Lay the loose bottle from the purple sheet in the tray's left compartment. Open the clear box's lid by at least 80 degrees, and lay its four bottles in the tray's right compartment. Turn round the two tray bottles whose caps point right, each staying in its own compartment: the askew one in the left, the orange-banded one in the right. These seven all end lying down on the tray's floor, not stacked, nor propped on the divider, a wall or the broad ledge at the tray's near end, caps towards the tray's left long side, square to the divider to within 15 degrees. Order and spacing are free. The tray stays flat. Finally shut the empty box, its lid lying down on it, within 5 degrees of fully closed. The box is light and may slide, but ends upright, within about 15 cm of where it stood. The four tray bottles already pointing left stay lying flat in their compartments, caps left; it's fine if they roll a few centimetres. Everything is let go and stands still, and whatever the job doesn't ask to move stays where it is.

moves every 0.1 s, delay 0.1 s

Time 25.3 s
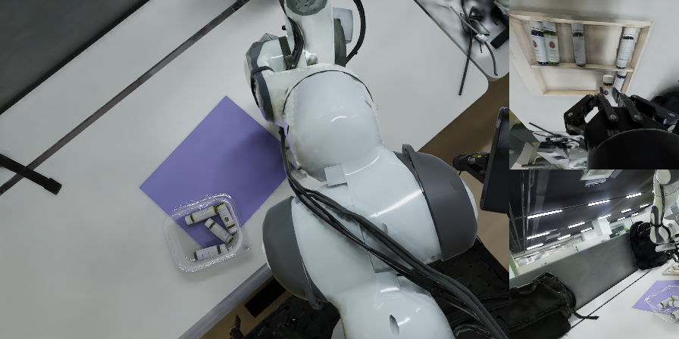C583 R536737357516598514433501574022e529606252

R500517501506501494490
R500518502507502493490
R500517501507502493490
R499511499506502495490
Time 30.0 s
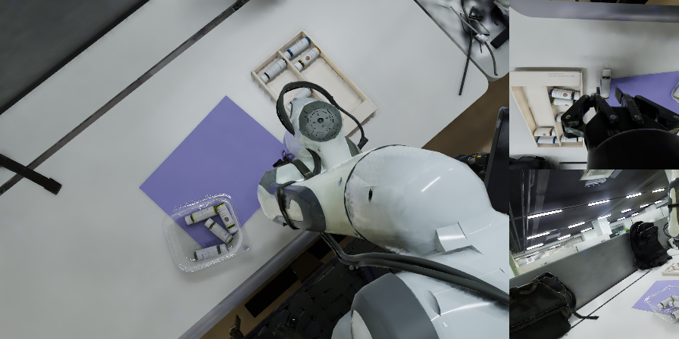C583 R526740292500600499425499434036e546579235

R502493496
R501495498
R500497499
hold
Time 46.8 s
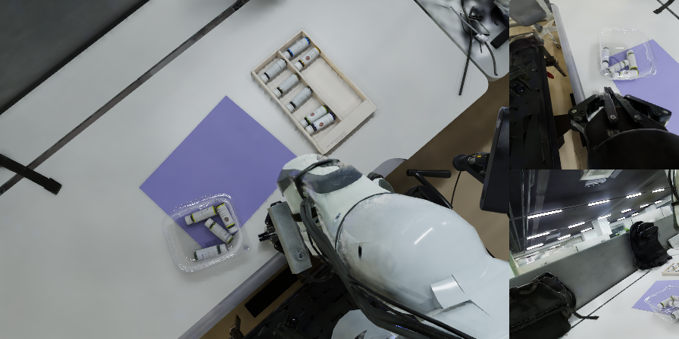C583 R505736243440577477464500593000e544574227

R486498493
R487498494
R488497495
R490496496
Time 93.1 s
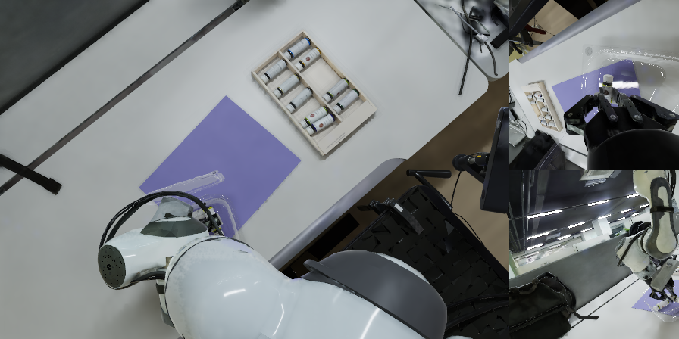C583 R476738252538591519418542462022e519582221

R565445517500518510490
R592464520500524515490
R604479522501528518490
R607486522503529519490
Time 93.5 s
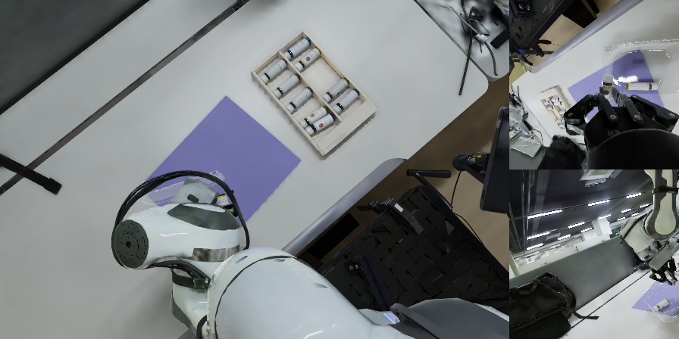C583 R489725260531594514408533480022e532572214

R591490534504528516490
R574492546505527513490
R556495564506525510490
R545499576505524507490
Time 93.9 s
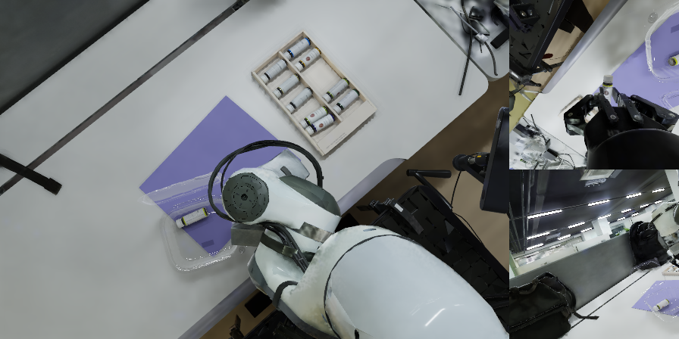C583 R516725273519598510402517512022e544568214

R539505584505524505490
R534512589504525505490
R532517591503526505490
R532519592503527505490
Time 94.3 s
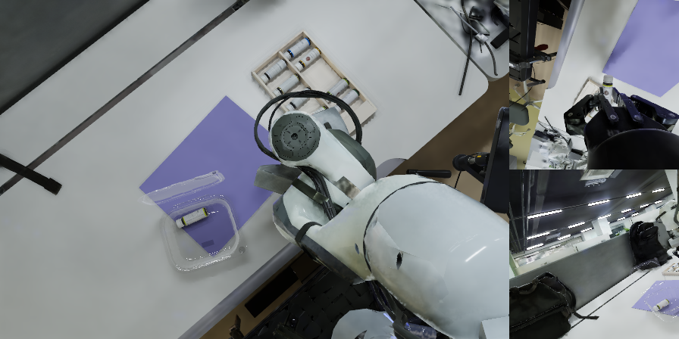C583 R530724298516598512408510537022e548572223

R533519592504527505490
R534517593504527504490
R532518587504525503490e498542548
R530520581503524502490e497544545
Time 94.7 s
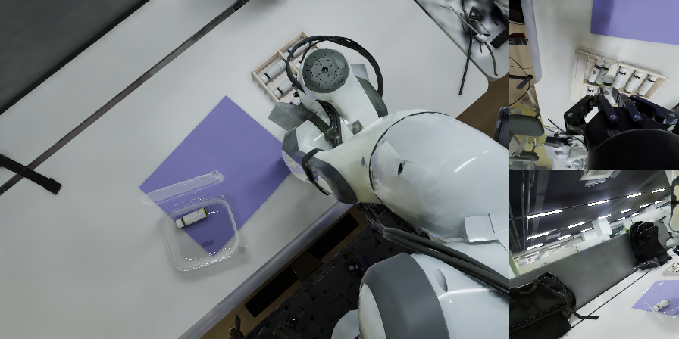C583 R541729325515598514421503561022e548582239

R519521558502517501490
R510522537500512501490
R502515518499507501490
R499505507498505501490
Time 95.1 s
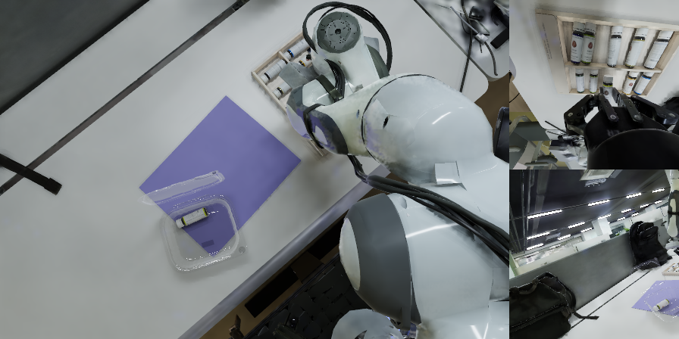C583 R548737343516597515432500573022e548593250

R499497502498503501490
R499492500499503501490
R500491498498502501490
R500492497498502501490
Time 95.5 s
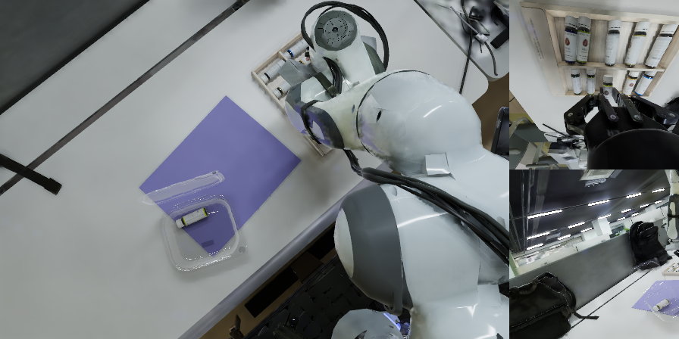C583 R548739345516597515433500574022e547596252

R500492497
R499492497
R499493496
R499495496
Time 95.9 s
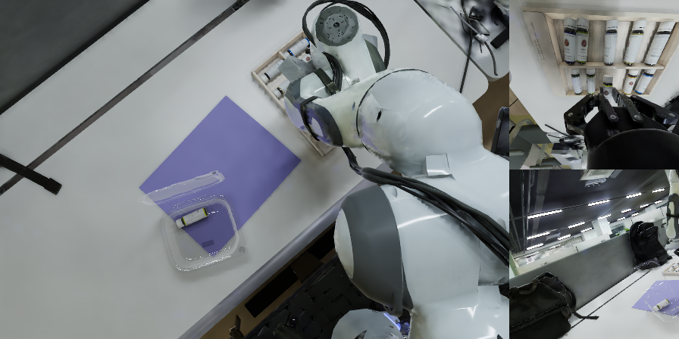C583 R548738345516598514435500576022e547596252

R500497496
R500499496
R500501496
R500501496
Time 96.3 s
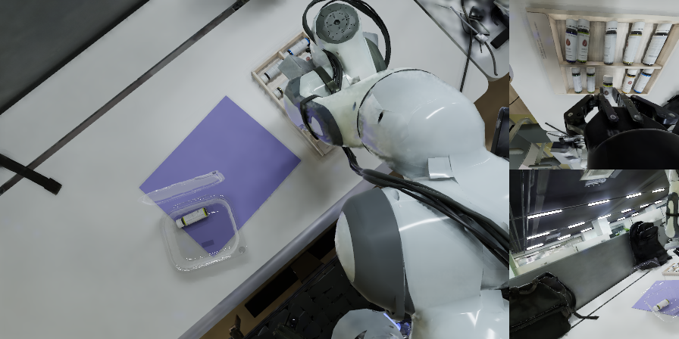C583 R548737345516598513434501575022e547595251

R500500498
hold
hold
hold
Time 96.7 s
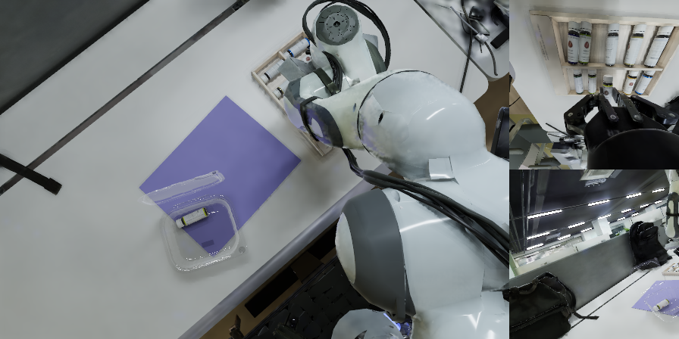C583 R548737344516598513434501575022e547594251

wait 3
R500504501501500500490
R499507501502500498490
R499513500505500496490
R498519500507500494490
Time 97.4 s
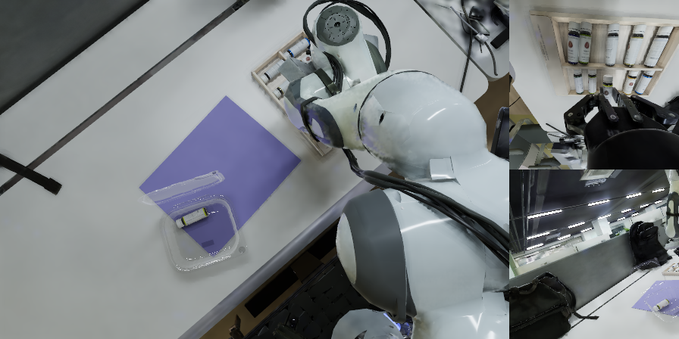C583 R547737343516598513434501575022e547594251

R498521500507501493490
R497521500506501493490
R496518501503500495490
R497514503502500496490
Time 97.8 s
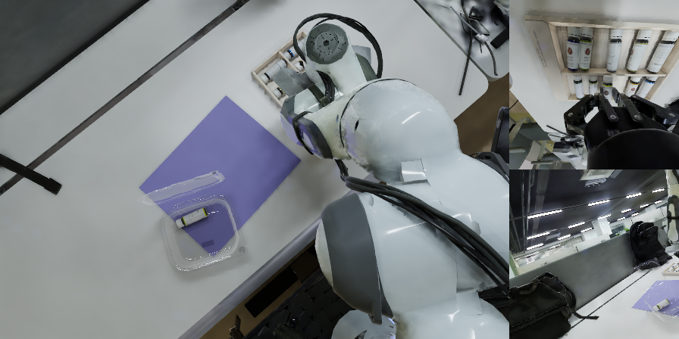C583 R546740341519597517434500575022e543595250

R497514502499500500490
R497515502496500504490
R498517503492500508490
R501518505489500510490
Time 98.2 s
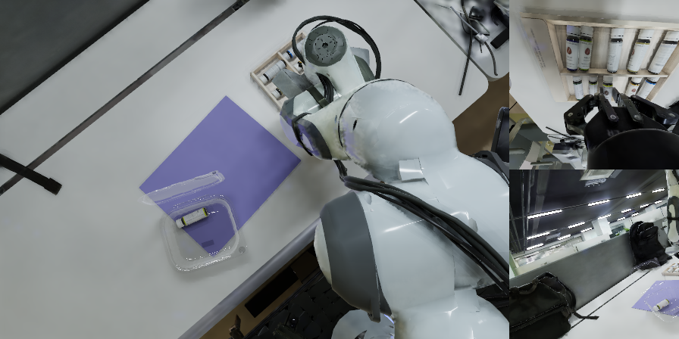C583 R545742341517597516434499575022e544596251

R502517508490500509490
R502516511492500507490
R500515511495501504514
R498515509497501502505
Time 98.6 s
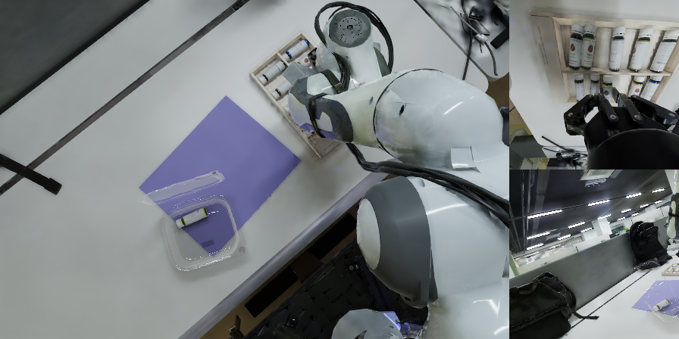C583 R547743340508599507434499575022e553597253

R497514508498500500505
R498513508
R498512507
R499512507
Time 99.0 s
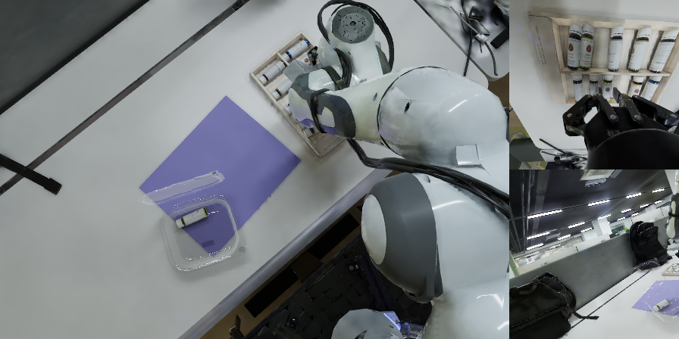C583 R546743341506600506434499575027e554598254

R499511507
R499508506
R500505504
hold
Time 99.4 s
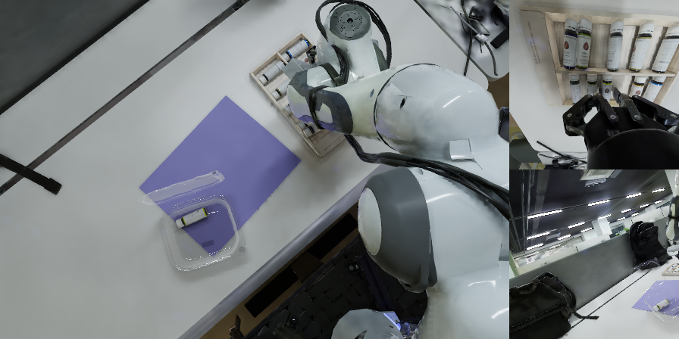C583 R546747342507600505434501575027e554601256

R500498500
R500496498
R500496498
R501497498
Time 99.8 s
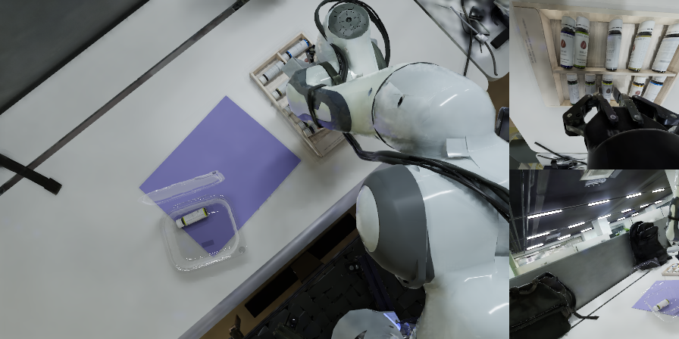C583 R546747343507600505434501575027e554602257

R501497498
R502497498
R502497498
R502497498
R502497498
R501497497
R501497497
R500498497
R500499497
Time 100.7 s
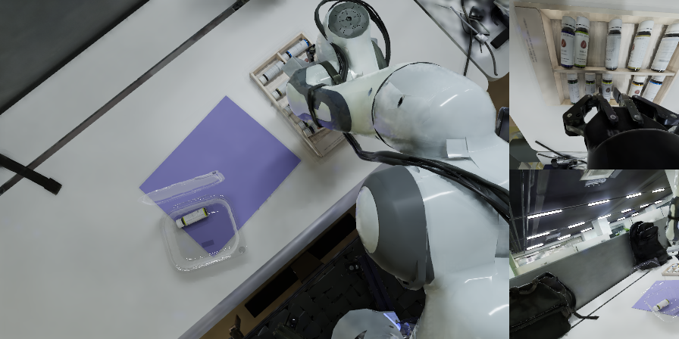C583 R546746343507600505434501575027e554601256

R500500497
hold
hold
hold
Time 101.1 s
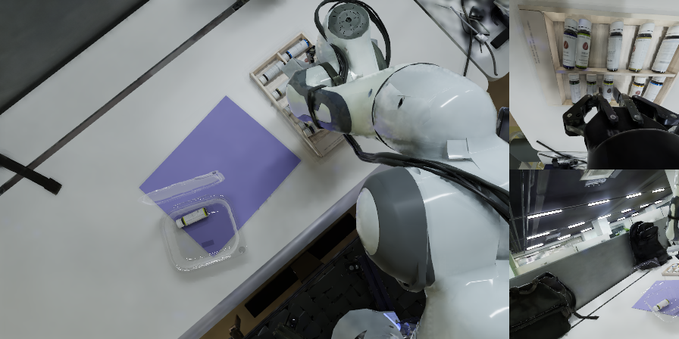C583 R546746342507600505434501575027e554601256

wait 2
R500495500
R500489500
R496474494500496500500
R491460487499492500500
R479447471497480499500
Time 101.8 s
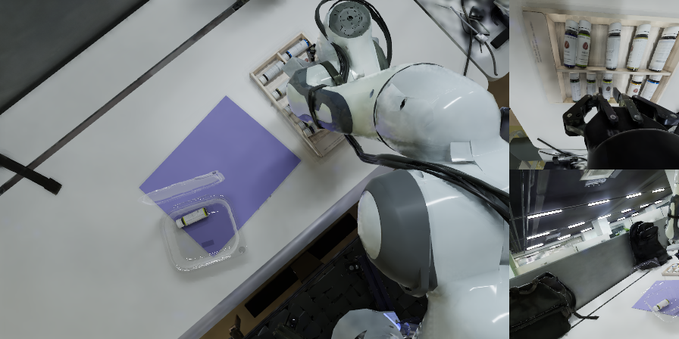C583 R546743342507600506433501574027e554598254

R468439457495469498500
R460448440494456496500
R459459429495447493500
R459475420496440491500
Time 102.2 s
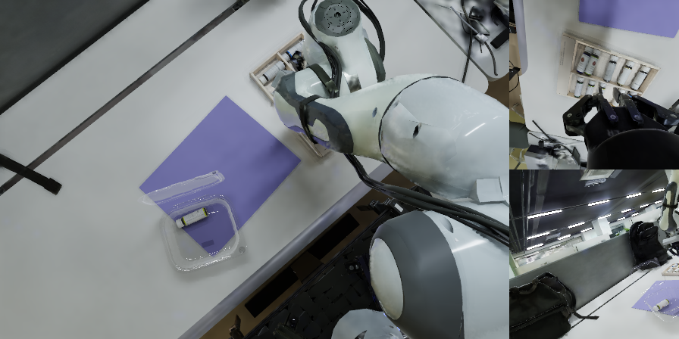C583 R535728332507600503413505549027e552586244

R460486417498436490500
R458491418500434490500
R456491421503433491500
R455490423505433492500
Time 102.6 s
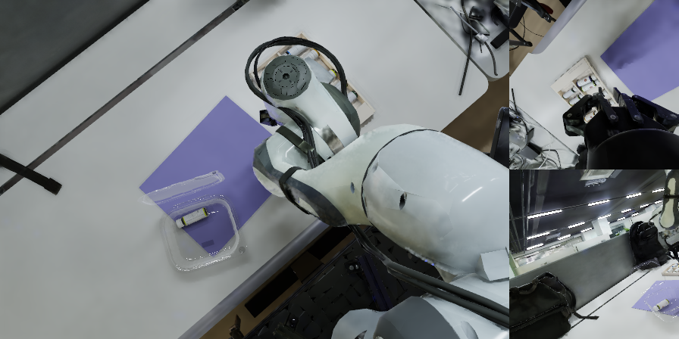C583 R522724306515599506402515487027e549575230

R454488424506433493500
R454486424508433494500
R453485425509433495500
R447485430508436495500
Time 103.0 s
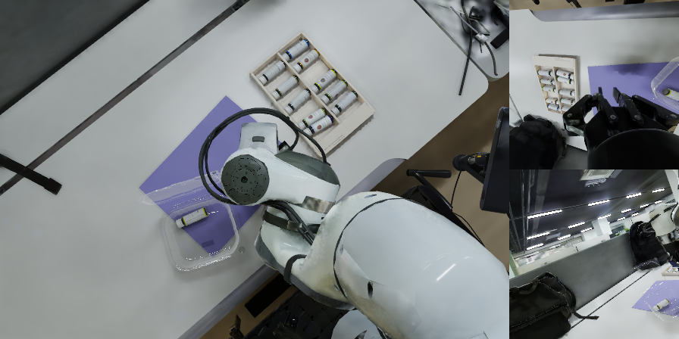C583 R508723282513597521435525428027e545570218

R442486435507439495500
R430488448507445493500
R420491457506450491500
R416496466507455490500
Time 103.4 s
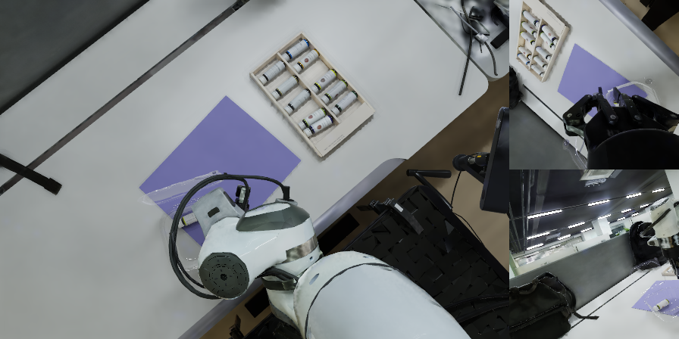C583 R491721260503595531488531406027e542567209

R414500473508458489500
R427518482506468492500
R441536489503476494500
R461546498500486497500
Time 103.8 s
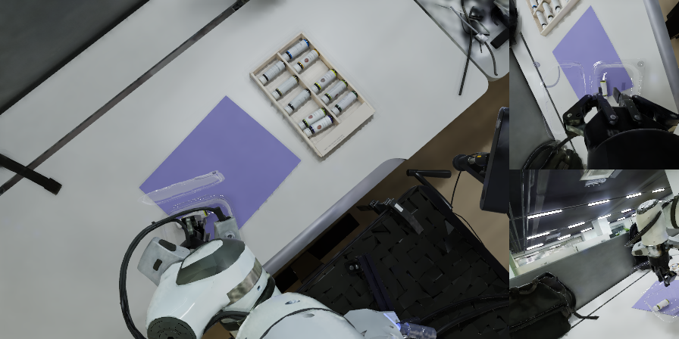C583 R472720249500592540529539412027e536568207

R473548503498493499500e461533546
R479537505498498501500e471526534
R481523506
R481511505500499503500
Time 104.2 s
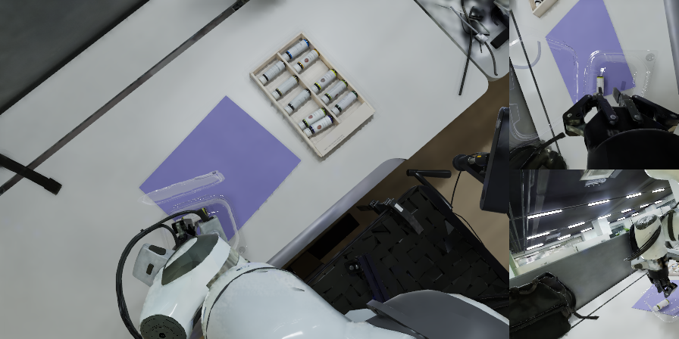C583 R468731248501592539537536414027e528574216

R482504505501499503500
R484502505501499503500
R484503504501499503500
R487504503
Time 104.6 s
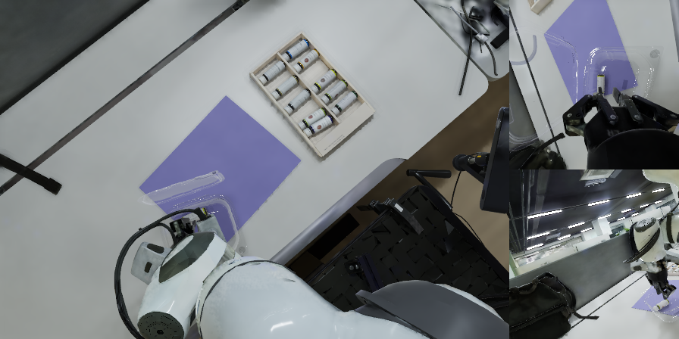C583 R466731249500592540537537415027e526575217

R491505501
R495506500
R498504499
R500502499
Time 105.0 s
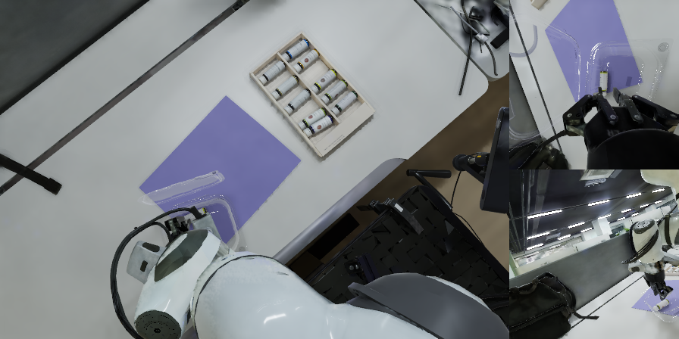C583 R463732249498592540537538415027e525576218

hold
R501498500
R501497500
R501497500
R501497500
R501497500
R501497500
R501497500
R501497500
R501501502
R501505504
R500515508
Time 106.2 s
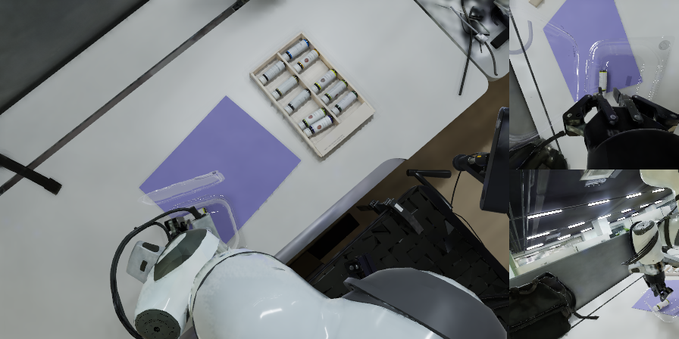C583 R463733249498592540537537415027e524577219

R500524511500499500500
R500530512
R500533511
R499532509497501499500
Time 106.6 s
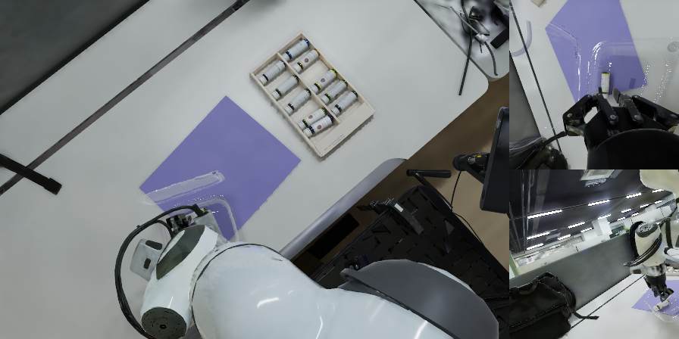C583 R464736252496591541538540416027e523579221

R498529507
R497525507
R498523506
R499520506
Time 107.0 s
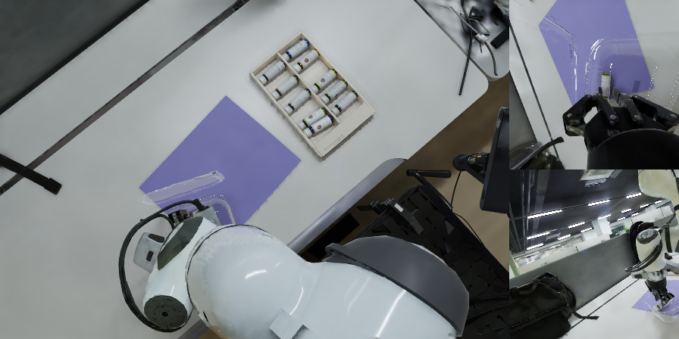C583 R463742254497592540537538416027e521583226

R500518505
R500515504
R501513502
R501511502
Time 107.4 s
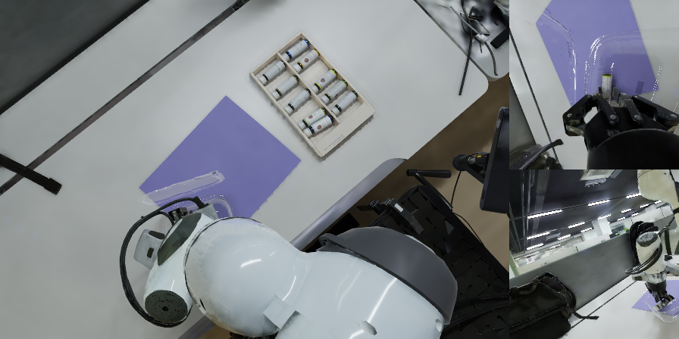C583 R463744254497592540537538415027e520585227

R501510501
R501510502
R502510501
R501510501
R501508500
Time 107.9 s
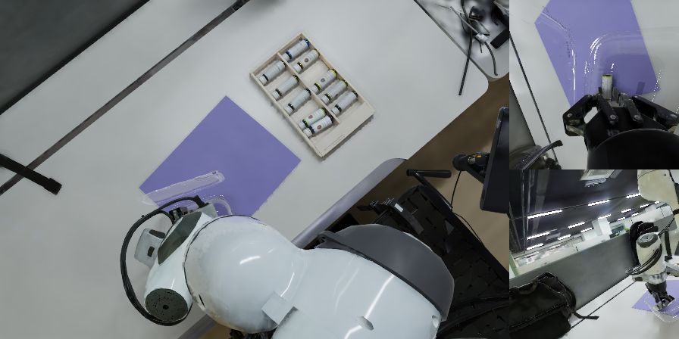C583 R463745255497592540537538415027e519586228

R499504500
hold
hold
hold
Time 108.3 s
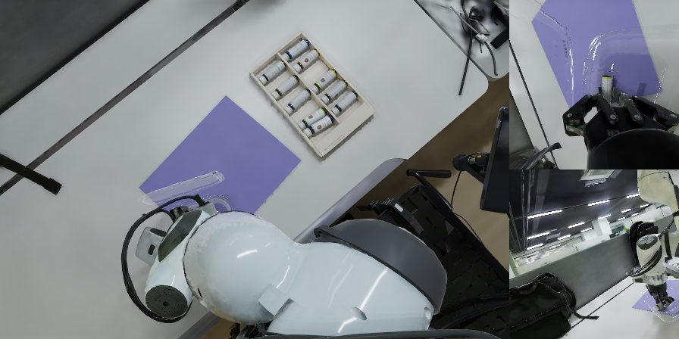C583 R463746255497592539537537415027e518587229

hold
R500500499500499500473
R501500499500499500473
R501500499500500500473
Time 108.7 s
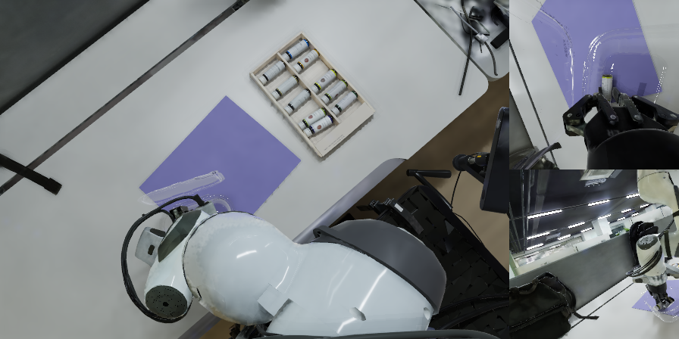C583 R463746255497592539538537415024e518587229

R501500499500500500478
R501500499500500500478
R501500499500500500478
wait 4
R501496497
R501491496
R501479491
R502466487
R503446485
R505428486
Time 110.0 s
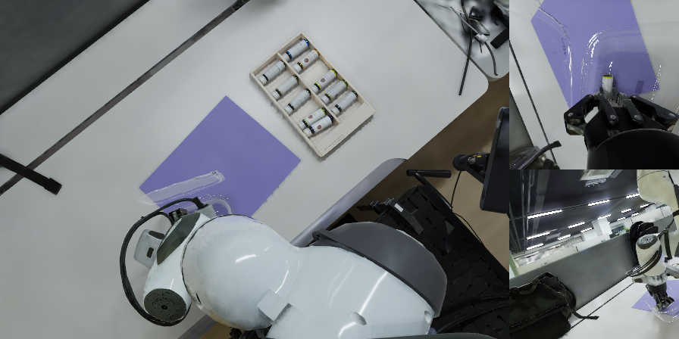C583 R462745253497592539537537415022e519585227

R522424497500497498490
R541426508500496497490
R570446519498495495490
R590464525496494493490
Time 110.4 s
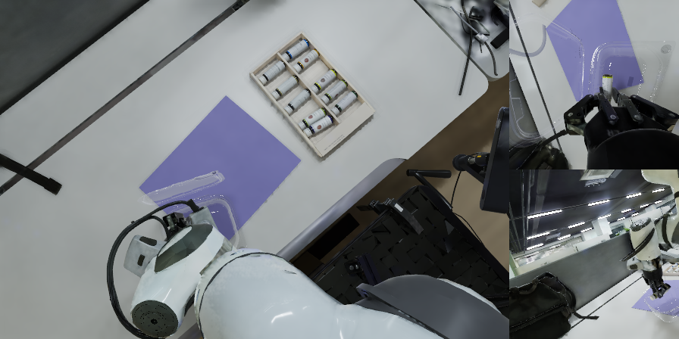C583 R465729252499593538539535415022e528575217

R602479527495494492490
R603486526494494492490
R596488529494493493490
R589488533495493494490
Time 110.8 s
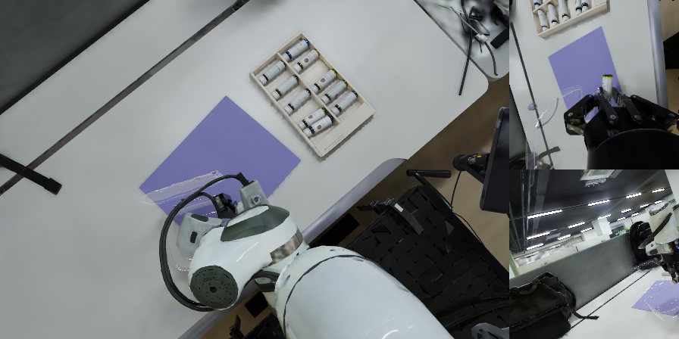C583 R494725261505594532547526416022e541568212

R570490550496493494490
R555493565497493494490
R539497580497493495490
R529503590496493495490
